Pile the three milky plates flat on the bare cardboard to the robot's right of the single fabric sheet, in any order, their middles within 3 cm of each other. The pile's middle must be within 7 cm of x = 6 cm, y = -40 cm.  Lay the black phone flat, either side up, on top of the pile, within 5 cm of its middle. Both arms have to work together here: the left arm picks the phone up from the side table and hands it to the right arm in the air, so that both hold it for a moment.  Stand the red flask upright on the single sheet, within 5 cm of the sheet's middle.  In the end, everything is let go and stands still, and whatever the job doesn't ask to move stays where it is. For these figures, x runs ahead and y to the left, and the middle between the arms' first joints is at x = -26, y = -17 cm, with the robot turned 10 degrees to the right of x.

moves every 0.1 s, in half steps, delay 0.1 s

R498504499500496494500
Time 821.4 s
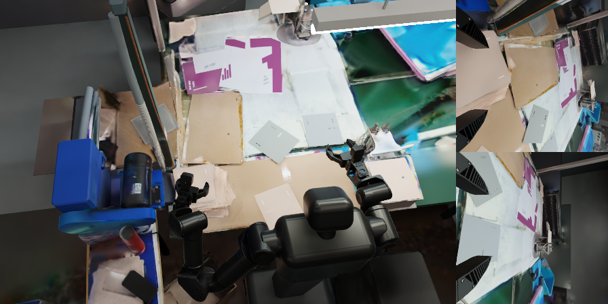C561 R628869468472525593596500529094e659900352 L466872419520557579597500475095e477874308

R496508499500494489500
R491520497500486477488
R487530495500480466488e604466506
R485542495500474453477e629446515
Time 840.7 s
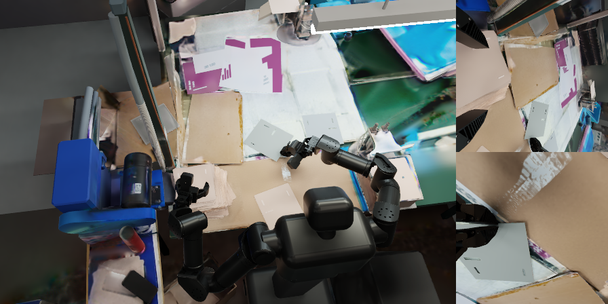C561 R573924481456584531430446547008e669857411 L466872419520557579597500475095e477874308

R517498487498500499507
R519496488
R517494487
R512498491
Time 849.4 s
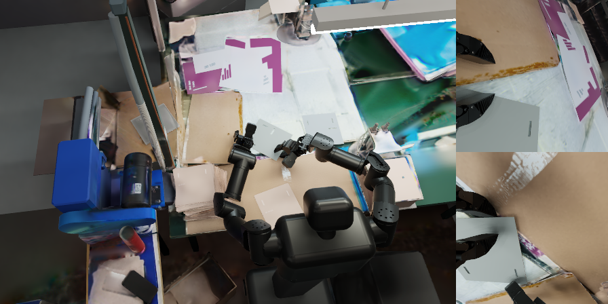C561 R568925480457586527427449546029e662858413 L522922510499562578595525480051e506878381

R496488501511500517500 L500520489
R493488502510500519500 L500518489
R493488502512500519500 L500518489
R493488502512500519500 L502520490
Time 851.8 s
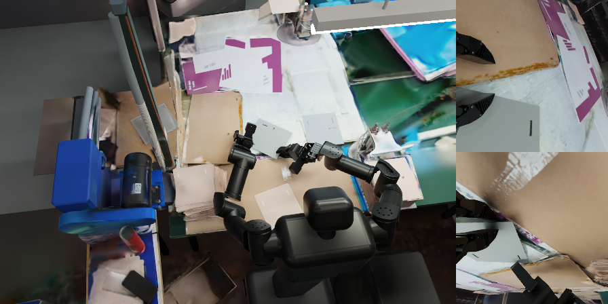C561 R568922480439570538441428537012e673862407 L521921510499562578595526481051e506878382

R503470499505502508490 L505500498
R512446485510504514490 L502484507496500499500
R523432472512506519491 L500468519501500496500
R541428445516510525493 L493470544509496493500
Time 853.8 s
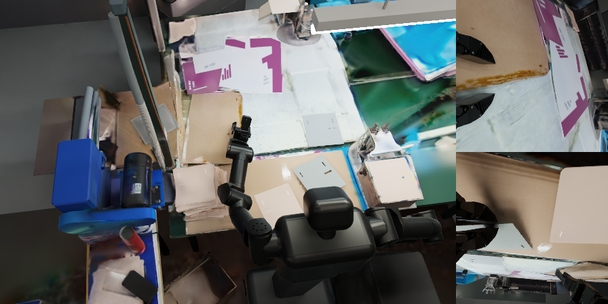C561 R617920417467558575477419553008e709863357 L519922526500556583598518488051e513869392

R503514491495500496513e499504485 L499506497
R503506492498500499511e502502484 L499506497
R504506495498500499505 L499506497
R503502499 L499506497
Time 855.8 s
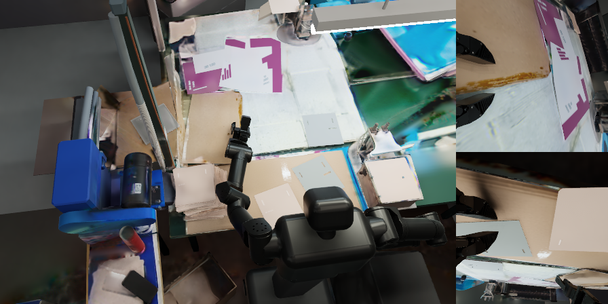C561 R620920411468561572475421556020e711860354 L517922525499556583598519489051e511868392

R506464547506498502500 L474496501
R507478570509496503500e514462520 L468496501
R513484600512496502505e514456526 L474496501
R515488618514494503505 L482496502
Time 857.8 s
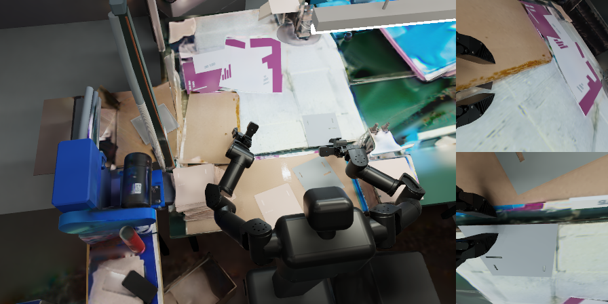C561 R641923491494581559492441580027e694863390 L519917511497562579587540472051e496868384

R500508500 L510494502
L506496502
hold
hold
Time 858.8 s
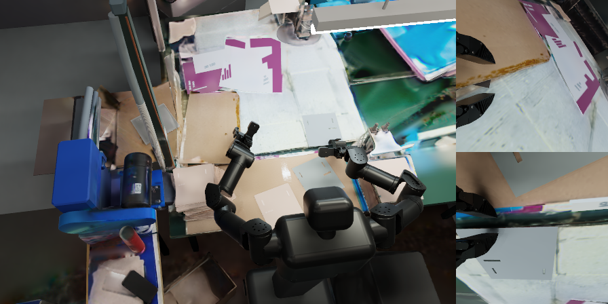C561 R640925491494581559492441580027e695859392 L520917511498561579587540471051e496868385

R504498501
R504500501
R504500501
R504500501
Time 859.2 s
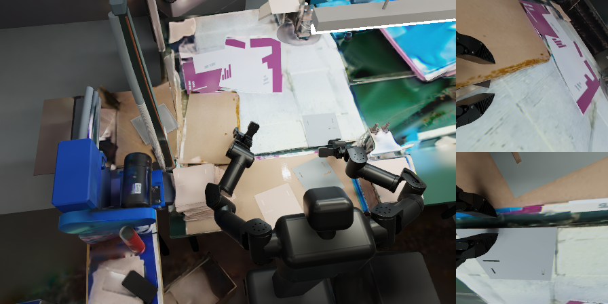C561 R640925491494581558492441580027e695858393 L520917511498561579587540471051e496868385

R504500501
hold
hold
hold
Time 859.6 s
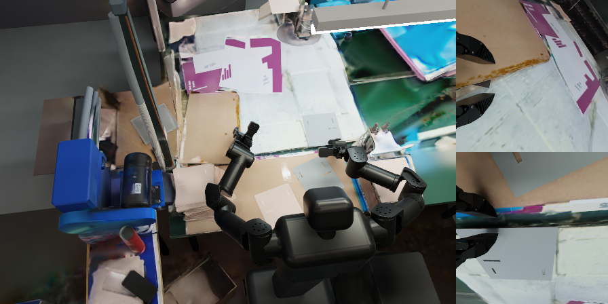C561 R640925491494581559492441580027e695857393 L520917511498561579587540471051e496868385

hold
R501498503506502500500 L498500506499504504500
R503498503510502502500 L494500511499508508500
R501498503512500502500 L487498523501514520500
R502496505515500501500 L480502531501518528500
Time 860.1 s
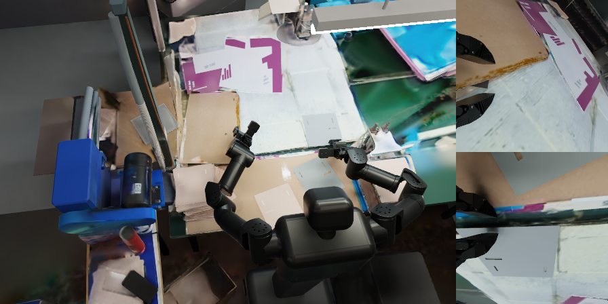C561 R641925492495578562493437578027e696858392 L520917513499562579584543467051e496866386

R500496506515500501500 L480502531499516525500
R498496506515500501500 L484502526500514519500
R499498504513500500500 L491512514500508511500
R497502501510500502500 L494524504
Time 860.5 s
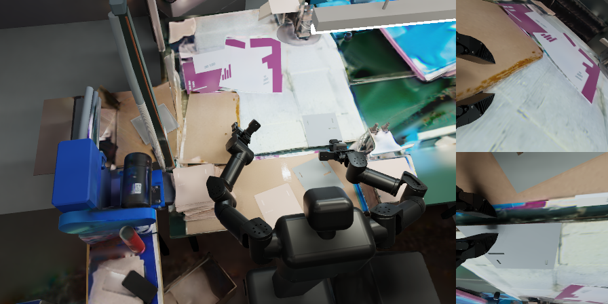C561 R641924493494571570494430571027e697859390 L517918518499561579573555458051e497862390

R497502503508500503500 L498526495
R497502501506498502500 L495524490
R496502499 L492526487
L491530484
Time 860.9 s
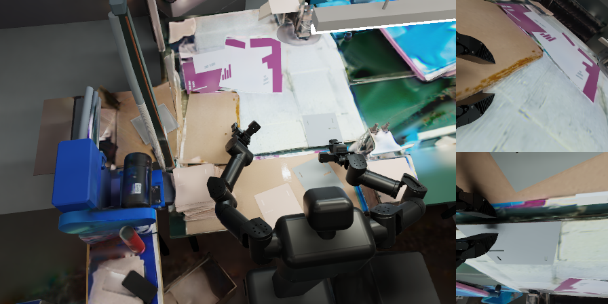C561 R641924494493567574494426567027e697860389 L517919519499560580572556459051e498863390

L491530484
L493530485493498502500
L501528485493500502500
L511528487493500502500
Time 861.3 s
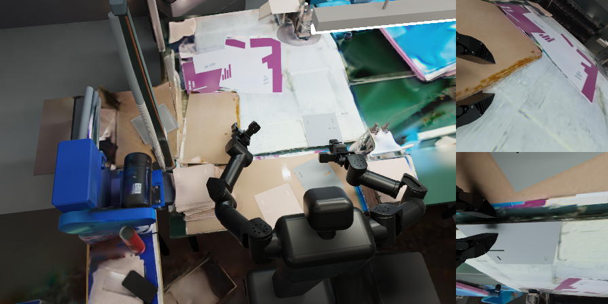C561 R641924494493567574494426567027e697860389 L517919519499559581572557459051e498863389

L524528487495500502500
L534528489
L536528489494502500500
L533526491
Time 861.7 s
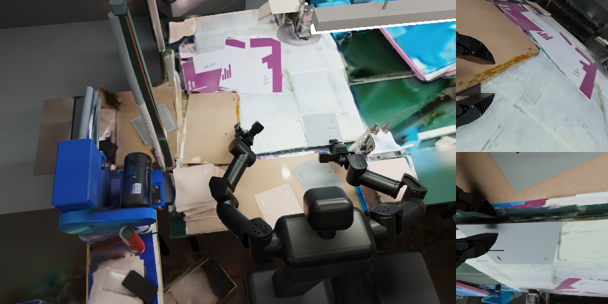C561 R641924494493567574494426567027e697860389 L522920519499559581571557459050e500864390

L529526491494502500500
L529526489
L515526488
L507526488
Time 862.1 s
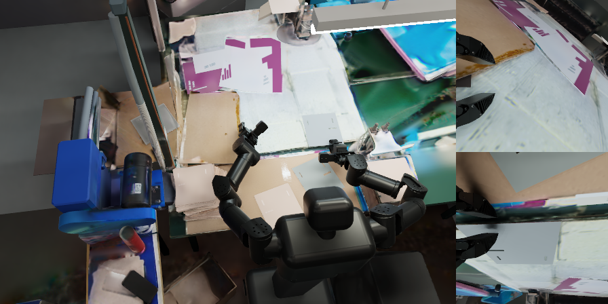C561 R641924494493567574494426567027e697860389 L527920520500559581571557458050e503864392

L503516491
L504508495
L505494498
L502480501
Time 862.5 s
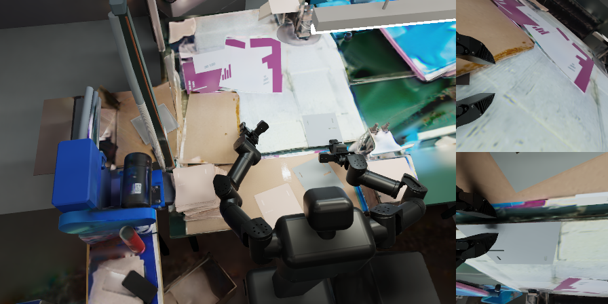C561 R641924494493567574494426567026e697860389 L528920520500561580571556457050e504863392

L505478493501494492500
L506486483502488484500e492522482
L508500471499484478500
L510500465501482475500
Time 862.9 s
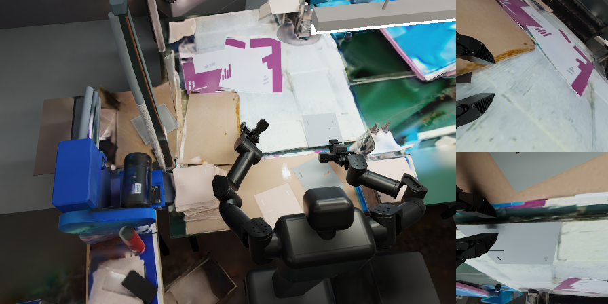C561 R641924494493567574494426567026e697860389 L529917517500561579577550461050e503865391

L508498473501486479500
L503502480501488485500
L502502490500494494500
L502502494
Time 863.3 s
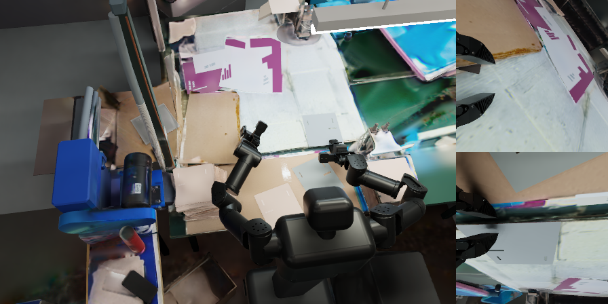C561 R641924494493567574494426567026e697860389 L530917513500560580586540469050e502870387

hold
hold
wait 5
R498500506 L489500507499502504500
R498498512 L479500512499506508500
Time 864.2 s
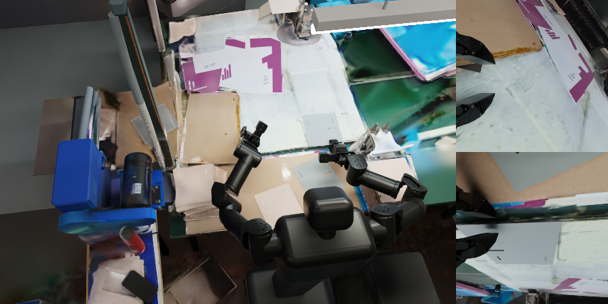C561 R641924494493567574494426567026e697860389 L530917512501561579586540469050e502869387

R498498516 L451498523500512519500
R501496520 L434500529499516527500
R502494518504502499500 L434498529501514526500
R503490514509502499500 L449500522501512522500
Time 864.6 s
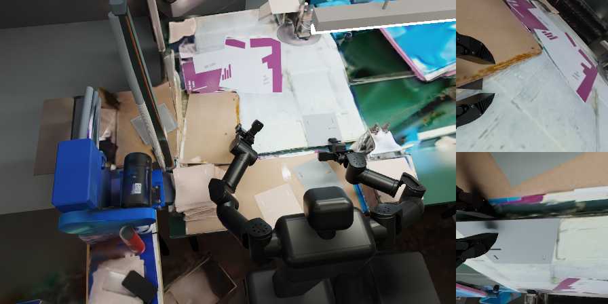C561 R640924496493567574494426567026e696861390 L521917517500561579577551461050e499865389

R505484510515502501500 L473514511500506511500
R505480508516502502500 L487522506
R505472510517502500500 L497526497
R506464513517502500500 L499524491
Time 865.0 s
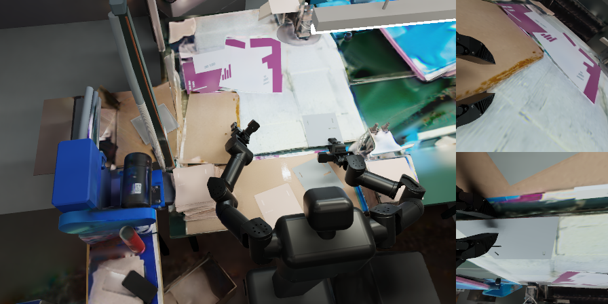C561 R640924497492561579495421561027e696862389 L516919519499561579572556458050e499863390

R506462513516500502500 L498524487
R508462513516500502500 L495530483
R506472506511502500474 L497530484
R504480499507502498474 L497530486493500502500
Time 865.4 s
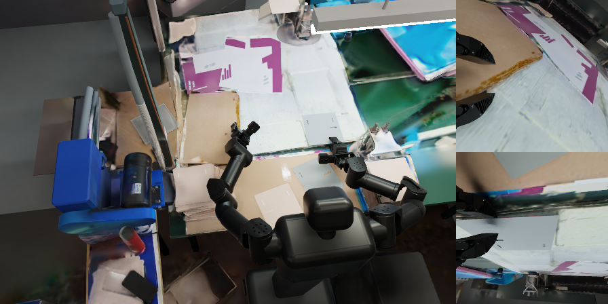C561 R640920497492555583495416555023e697862387 L516919519499559581572557460050e498864389

R503482503504502499481 L505528487493500502500
R504486506504500499494 L515528488493500502500
R505488508504500499494 L527528489
R505488508504502499494 L538528490
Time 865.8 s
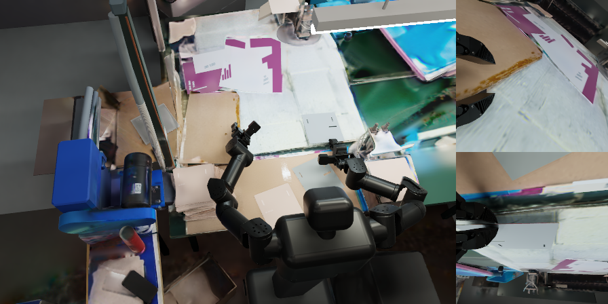C561 R640919496492554584495416554007e697862386 L517919519498559581572557460050e499864389

R505486508 L539528491496504501500
R505486508 L538528490496504501500
R504488508 L531530490494502500500
R502490507 L531530490494502500500
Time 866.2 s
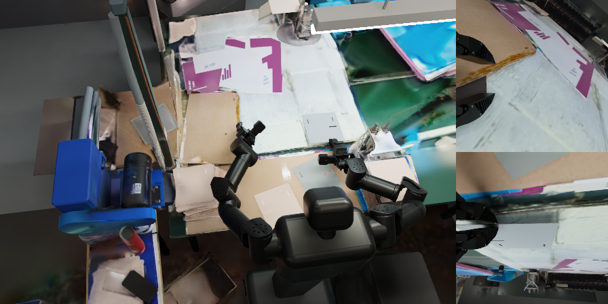C561 R640919496492553584495415553007e697863386 L524919520500558581571558459050e502865391

R502494505 L517530487494502500500
R501496503 L507530486494500500500
L505520491494500500500
L508512496494500500500
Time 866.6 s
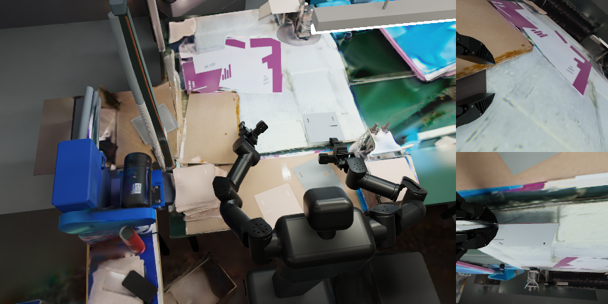C561 R641918497493553585495415552006e697862386 L527919521500558582571558459050e504865392

L508498496494500500500
L505484498
L500482489499494491500
L492486480500486483500
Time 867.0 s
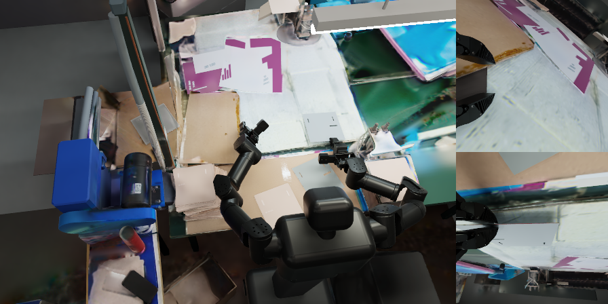C561 R641918497493552585495415552006e697862386 L527918520500561580572555458050e504864392

L489498471499482478500
L491498467501480475500
L491500473500484481500
L492500480500490487500e501526479
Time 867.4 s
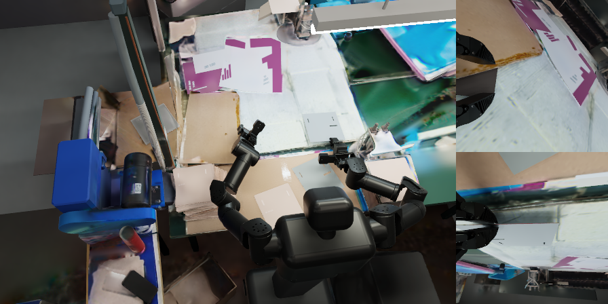C561 R641918497493552585495415552006e697862386 L525917514499561580584544468050e501868388

L499500491501496492500e504518489
L503502497
L504498499
L504498501
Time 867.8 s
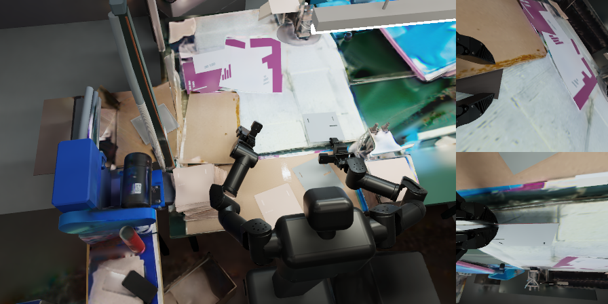C561 R641918497493552585495415552006e697862387 L524917512499561580587540471050e501871385

hold
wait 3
R488492498498496499495 L489502507499496496500
R479482494498492499495 L476504513500490489500
R453460483498482499495 L456506522500484483500
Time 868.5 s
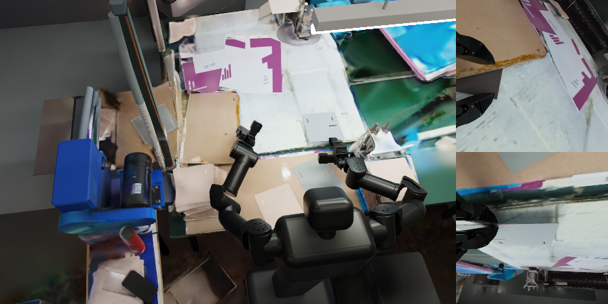C561 R639916497492553584494415553006e698862387 L523917513499561579588537472050e501871386

R435444474498476499495 L443510528500480477500
R428442446504474501496 L455520520499486485500
R434452419509474503497 L475526510498492493500
R444474390511476504500 L494526500
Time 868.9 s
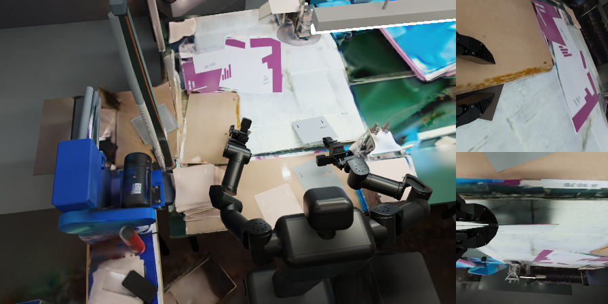C561 R627905489478551583486414549003e701857385 L515920517498561579595526481050e503870387

R451482376513476505500 L496520494
R472496360511482506500 L493524489
R492498357509488505499 L493528485
R520510356506496502499 L493528485
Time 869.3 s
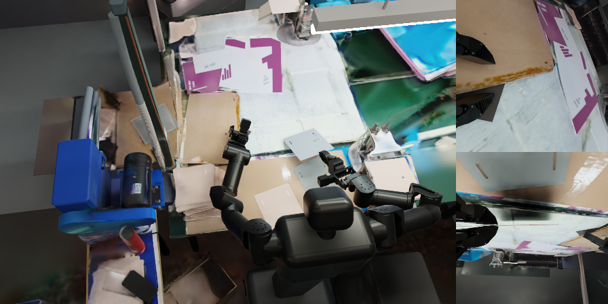C561 R619900465464541584483409538002e709852375 L515922518499560580595526482050e504871387

R539514361504502501499 L493528485
R549522369499504502499 L505526487495500502500
R549520375499504502499 L519526488495502502500
R545538393491504497499 L541526492496504501500
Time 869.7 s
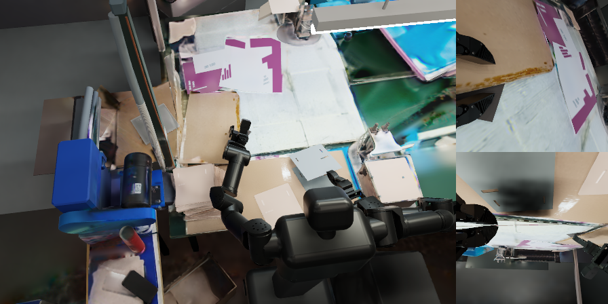C561 R627901438464536586486407533002e716844364 L515921518499559581595526483050e504871387

R538558407481504493499 L558526493496506501500
R524576445472502490499 L563528491496506501500
R513598469460502486499 L560526488494506500500
R509576488471502487500 L560528481493506502500
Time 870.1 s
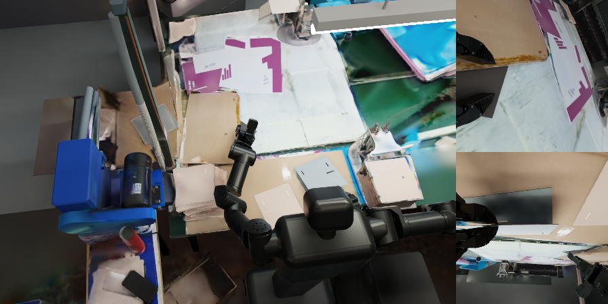C561 R632914423468550580482414547005e717841360 L526921519501558582594526480050e508872388

R505548498482500491500 L559526477493506502500
R506526496489500494515 L561526473493506502500
R505510493496500499515 L559526472491506501500
R503502497500500500512 L562526469491506501500
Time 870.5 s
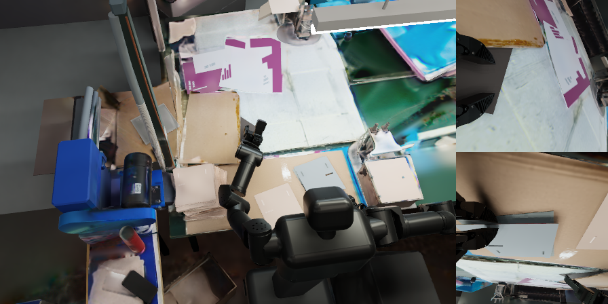C561 R633922422471561574478421557011e716844361 L537921517504558581594527477050e511873388

R503502497500500500505 L561526467491506501500
L561526467492506499500
L559526466494506500500e505504498
L557526465493506502500e504502499
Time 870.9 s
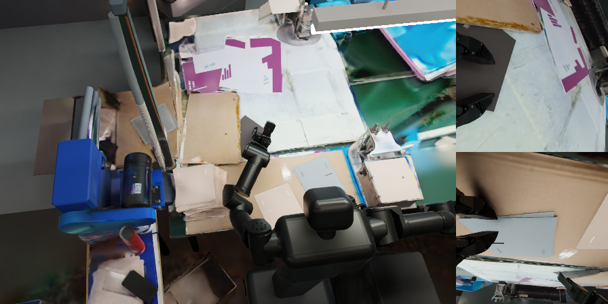C561 R633922422471561574478421557020e716844361 L549921514506559580593526473050e515875388

L555526467492506504500
L557526465491506501500
L562526465491508501500
L557526465491506501500
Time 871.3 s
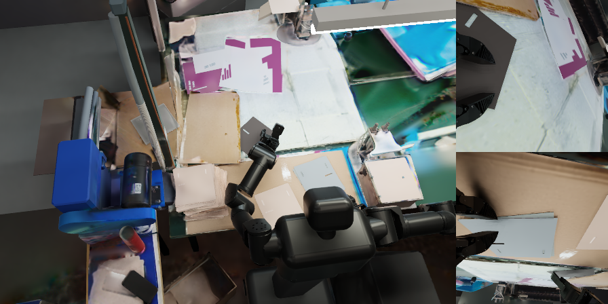C561 R633922422471561574478421557020e716843361 L559921510509560579592526470050e517875388

L557526465491506501500
L558526463491506501500e514500503
L558526463491506501500e513498505
L547524470492506504500
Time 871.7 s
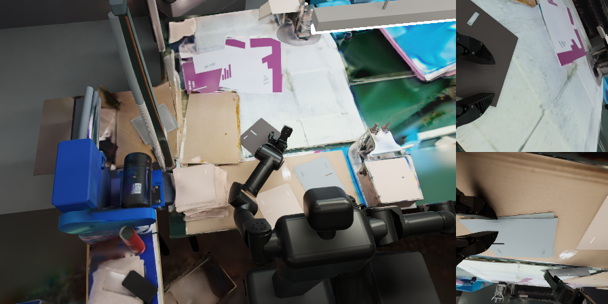C561 R633922422471561574478421557020e716843361 L571921506511562578591525467050e520875389

L537526473492506504500
L518526479493504502500
L504526482495502502500
L502518488495502502500
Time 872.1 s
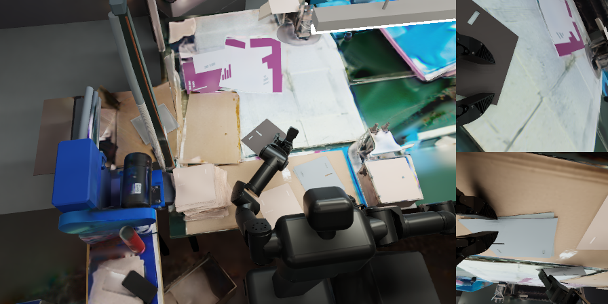C561 R634922422471561574478421557020e716843361 L577921504513562577590525465050e523875390

L505510493495500502500
L506498496495500502500e498480516
L505486498e493476519
L491474497
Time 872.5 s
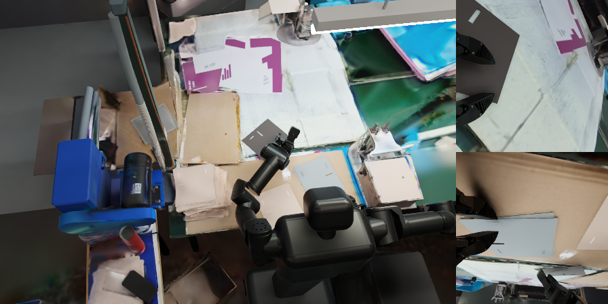C561 R634922422471561574478421557020e716843361 L578921503513564576590524464050e522873391

L486468486
L479462471
L474460461
L479468469
